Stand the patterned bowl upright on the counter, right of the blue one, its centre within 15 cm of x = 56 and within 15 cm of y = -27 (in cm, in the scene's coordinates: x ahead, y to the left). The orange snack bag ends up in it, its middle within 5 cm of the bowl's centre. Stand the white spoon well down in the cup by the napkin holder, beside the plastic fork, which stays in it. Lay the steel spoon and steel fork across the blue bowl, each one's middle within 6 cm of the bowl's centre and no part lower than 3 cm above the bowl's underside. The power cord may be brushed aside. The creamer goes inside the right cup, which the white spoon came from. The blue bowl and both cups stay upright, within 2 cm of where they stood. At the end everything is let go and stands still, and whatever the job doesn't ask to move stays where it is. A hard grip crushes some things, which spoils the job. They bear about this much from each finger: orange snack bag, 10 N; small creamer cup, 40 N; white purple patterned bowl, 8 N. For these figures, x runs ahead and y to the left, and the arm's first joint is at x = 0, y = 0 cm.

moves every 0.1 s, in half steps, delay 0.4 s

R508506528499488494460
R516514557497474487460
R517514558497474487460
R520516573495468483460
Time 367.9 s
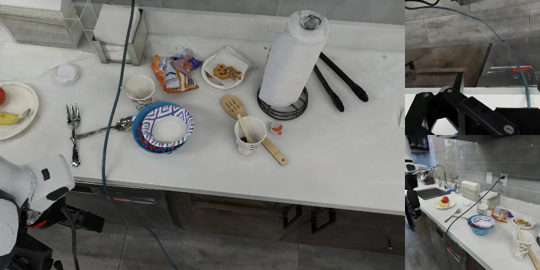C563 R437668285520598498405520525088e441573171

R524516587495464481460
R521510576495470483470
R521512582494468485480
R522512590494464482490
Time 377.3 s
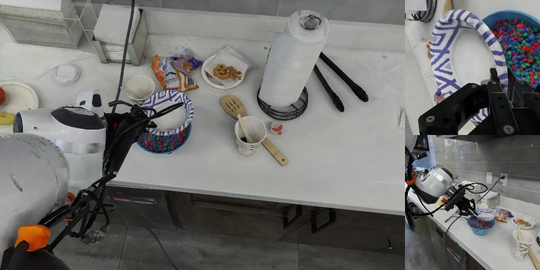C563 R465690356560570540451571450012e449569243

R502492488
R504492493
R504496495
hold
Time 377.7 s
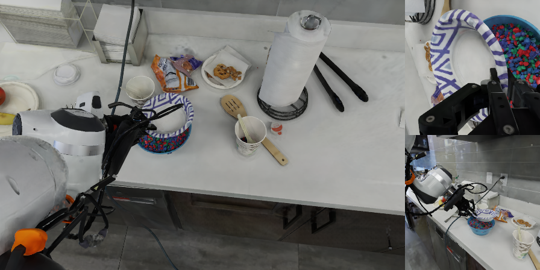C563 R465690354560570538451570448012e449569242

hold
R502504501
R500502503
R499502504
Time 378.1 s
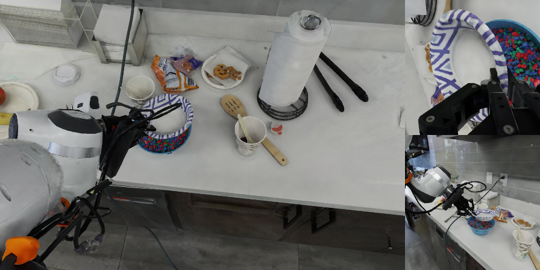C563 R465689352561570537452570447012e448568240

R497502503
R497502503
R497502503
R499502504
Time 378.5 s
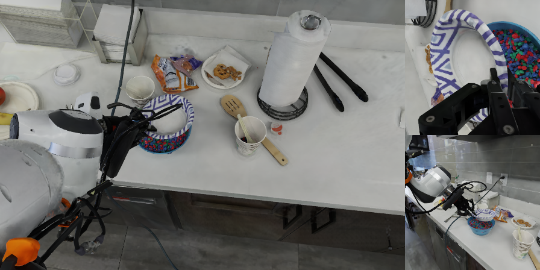C563 R465689352561570537452570447012e448568240

R499502504
R521496484503500503500
R540490463503500505500
R560484443506500508500
R550482448506498508500
R554480441508498506500
R552480436508496509500
R558484429510496510500
R547486443508496509500
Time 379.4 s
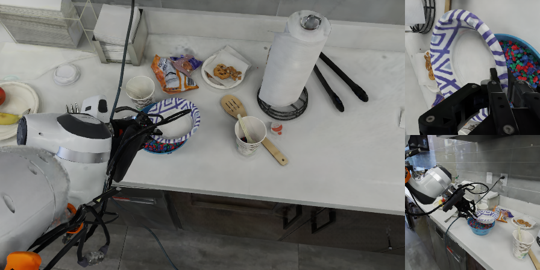C563 R471689348560571536449569448012e449567237

R546498440509496508500
R545512439509498508500
R550526432508498509500
R535522448506500508500
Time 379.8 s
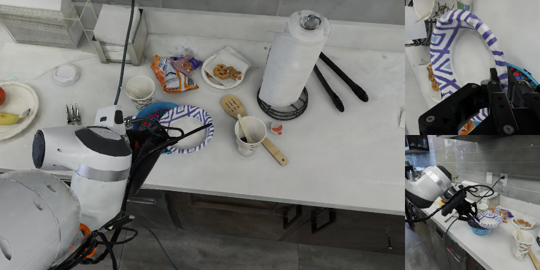C563 R478687342558572537447568449012e449565230

R527538457508500509500
R518554468508500509500
R516570471508500509500
R511582478505500509500
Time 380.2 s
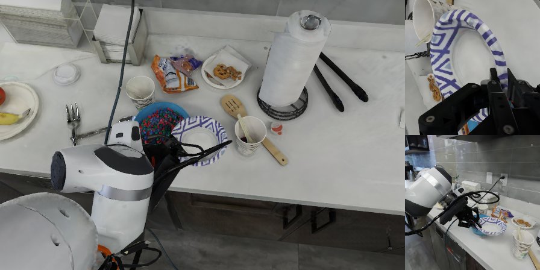C563 R488689332556573539447568450012e450564225

R503584487502500510500
R498576496502500510500
R499562504504502508500
R502550510503502505500
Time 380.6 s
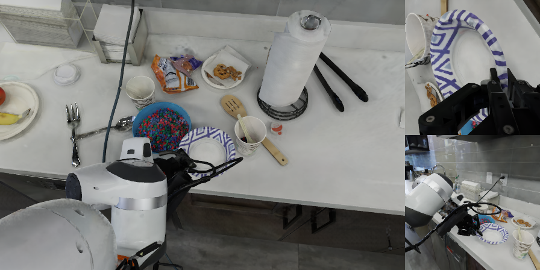C563 R493695327556572542447569452012e452564226

R504542511
R504536511
R502530510
R502526510
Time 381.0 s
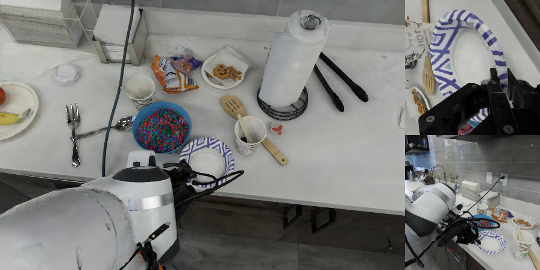C563 R492704325553574542445568451012e455566232

R500526510
R500526510
R500522510
R498518509
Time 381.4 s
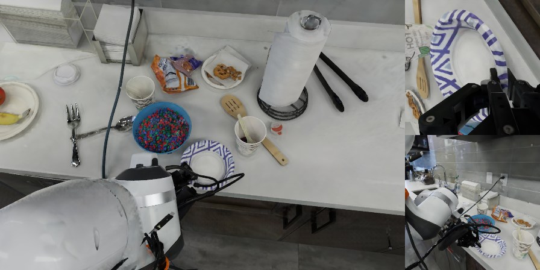C563 R493709325553574541444567451012e457567237

R497512510
R497508510
R497506510
R497506510
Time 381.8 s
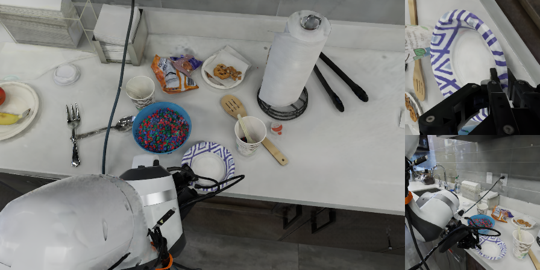C563 R493712325553574541444567451012e458568239

R496506507
R499506504
R500504503
hold
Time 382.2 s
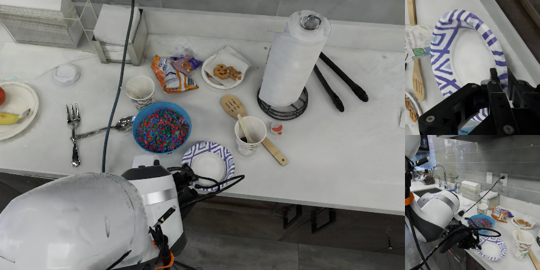C563 R493712325553574541444567452012e458569240

hold
R503498497
hold
hold
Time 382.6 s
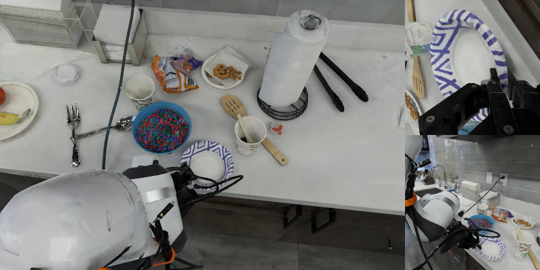C563 R492713326553574542444568453012e459569241

hold
hold
R500498497500500500509
R500498497500500500510
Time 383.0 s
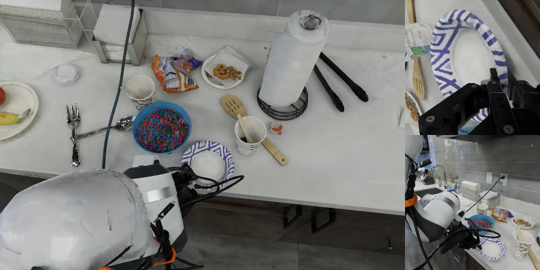C563 R493713326553574542443568453012e459569241

R500498497500500500507
hold
hold
hold
hold
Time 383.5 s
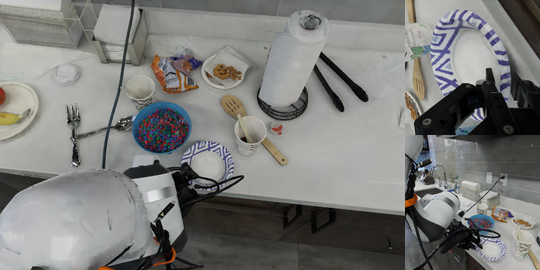C563 R493713326553574542443568453022e459569241

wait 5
R489488491
R478478482
R464454471
R454430462
R442400473497500503500
R435376485497500503500
R424400508495504509500
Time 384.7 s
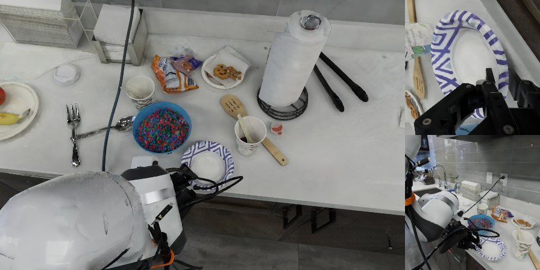C563 R492713325553574542444568453022e458569240

R417432523493506512500
R411470533489508517500
R430494528489506514500
R435506535489506514500
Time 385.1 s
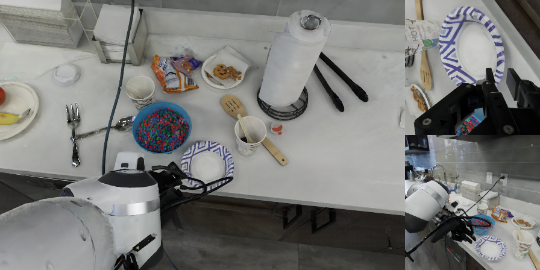C563 R484700323552575541441566454022e451564227

R435508545486508514500
R426510556485510516500
R437512555487506513500
R433516557487506513500
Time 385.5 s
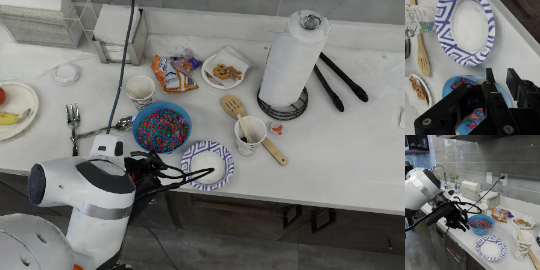C563 R471693326548580537433560456022e446563220

R430518557486508514500
R419518561483510517500
R432516555486508514500
R428516557486508514500
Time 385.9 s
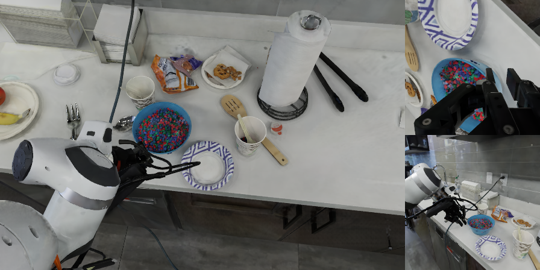C563 R461693331543585532426553458022e446563223

R425518557485508516500
R414518561483508517500
R427516554485506516500
R425518555485506516500
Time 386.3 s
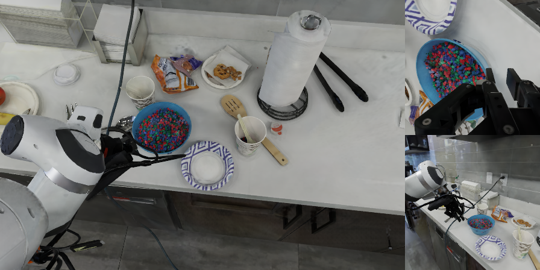C563 R452693336538588527421546460022e446564228

R420518556485508519500
R412518560484510520500
R426518553483508517500
R422518555483508517500
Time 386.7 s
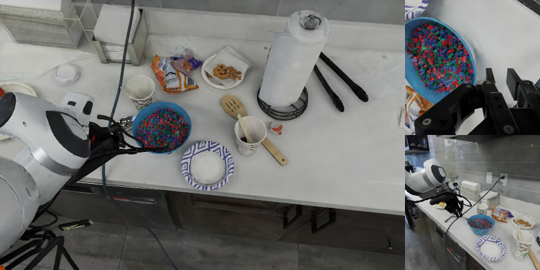C563 R441693343532592522415538463022e445566235

R418520557484508520500
R408520559484508523500
R421518552485506519500
R419518552485506519500
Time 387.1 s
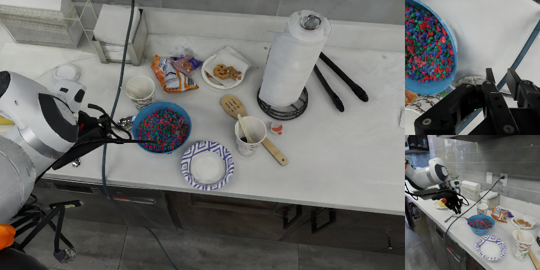C563 R431694349526595517411530467022e445569242

R415518554484508520500
R408518556484510523500
R420518551484508520500
R426518546485508519500
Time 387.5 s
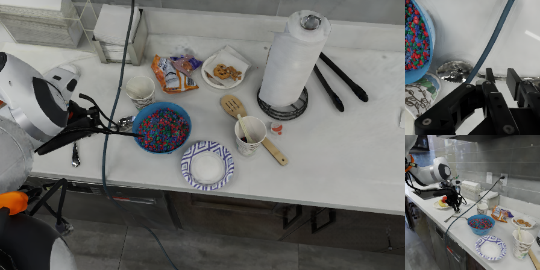C563 R421694355519597513407522470022e445572250

R435518542486508517500
R438516538486508517500
R445516533487508515500
R452514528489506514500
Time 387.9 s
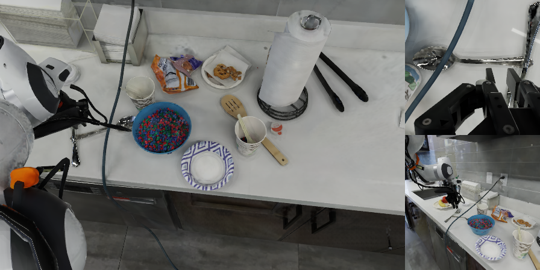C563 R411695361512599508405514473022e444577256

R457514524490506512500
R461512520490506512500
R464512519491506511500
R465512518490506510500
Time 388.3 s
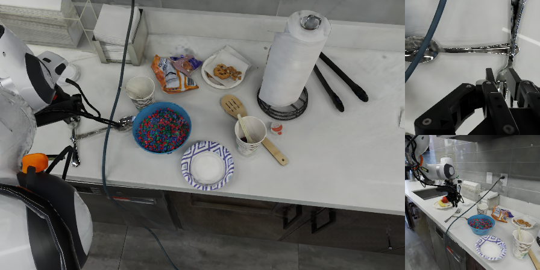C563 R404695365507600505403508476022e443580262

R466512516490506510500
R469512513490506510500
R474512510491504508500
R479512506491504508500
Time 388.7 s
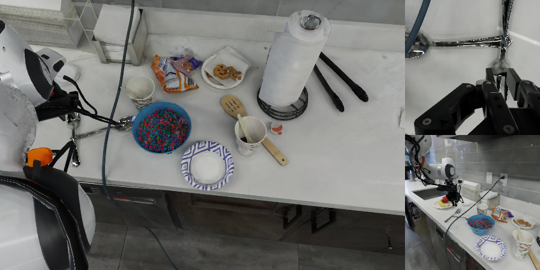C563 R401696368504600504403505477022e443582264

R482512506492504506500
R483510505492504506500
R483510505492504506500
R486510504495502506500
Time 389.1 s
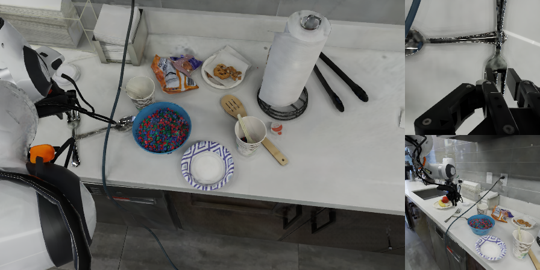C563 R399696369503600503403504477022e442584266

R491508505496502505500
R497506503
R502500501
hold
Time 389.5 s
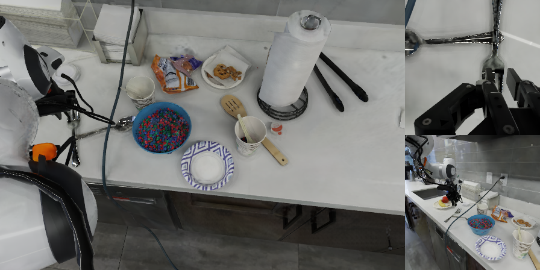C563 R398696369502600501402502478022e442585267

R503496497
R503496497
R503498497
R503498497
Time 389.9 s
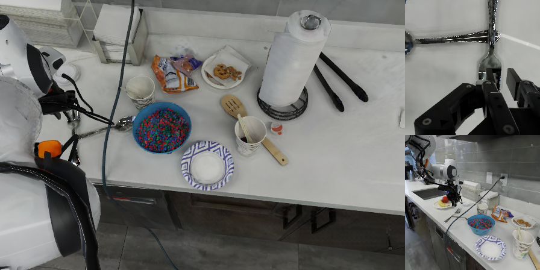C563 R396698370500600500402500480022e442587268

R503498497
R503498497
R503498497
R503498497
R504524488500498500506
R508550481500498500506
R511568478
R508574484
R506566492504496501500
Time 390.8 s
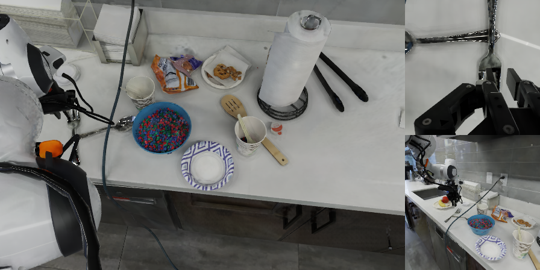C563 R396697370500600500402500480022e443587269

R506558502506498499500
R505550509508498499500
R504544514508498499500
R503534513508498499500
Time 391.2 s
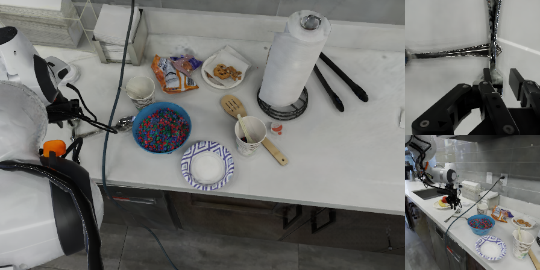C563 R397704366500600497402499479028e443587269

R503530513507498498500
R501530514507498498500
R501530514507498498500
R501534514507498498500
